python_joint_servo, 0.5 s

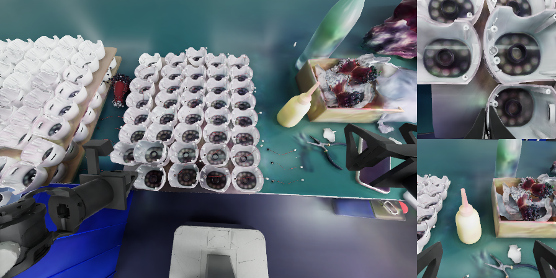R joints 32 -4 -2 127 -3 -25 1, 438 -247 191, 94 0 -35, 1 -100 2, 89. L joints -19 55 -27 -119 77 27 -37, 367 244 43, 50 -17 -85, -5 -99 16, 4. Camera 312 39 424, 40 4 -92, 4 -100 -2
right.servo_j([0.558, -0.069, -0.042, 2.214, -0.054, -0.439, 0.018])
right.gripper.move(0.089)
left.servo_j([-0.336, 0.967, -0.469, -2.086, 1.346, 0.464, -0.650])
left.gripper.move(0.004)

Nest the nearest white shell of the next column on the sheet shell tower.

right.servo_j([0.562, -0.067, -0.038, 2.215, -0.051, -0.436, 0.016])
left.servo_j([-0.430, 1.071, -0.298, -2.263, 1.488, 0.519, -0.721])
left.gripper.move(0.000)
